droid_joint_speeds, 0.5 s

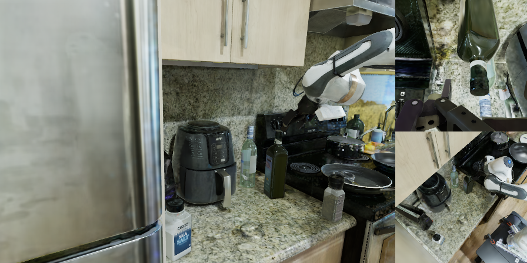R joints -3 -16 -4 -135 16 153 -29, 587 -60 325, 56 6 -82, -13 99 -2, 87. Camera -160 655 522, 91 -37 -21, -37 -93 1

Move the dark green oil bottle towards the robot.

[0.02, 0.04, -0.01, 0.01, 0.03, 0.04, -0.01, 0.00]
